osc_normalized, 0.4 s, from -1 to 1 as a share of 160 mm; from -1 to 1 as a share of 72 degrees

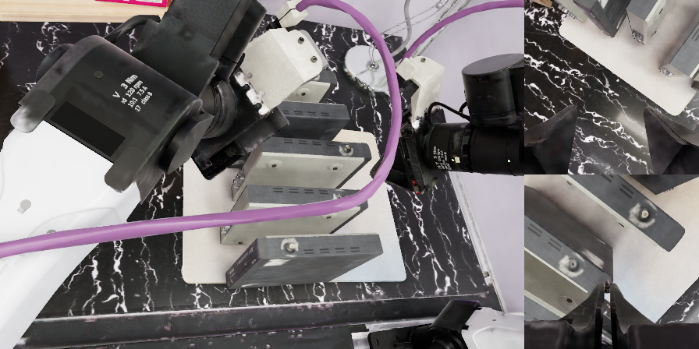R 236 -147 252, 48 33 -81, 56 -83 -1, 5. L 265 96 297, 48 -55 -68, -84 -51 -18, 56. Camera 5 202 697, 42 -33 -85, -14 -94 29

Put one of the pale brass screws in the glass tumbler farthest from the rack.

[0.453, -0.690, -0.050, 0.010, 0.001, -0.336, 1.00, -0.147, -0.692, -0.215, 0.117, 0.115, -0.285, -0.28]
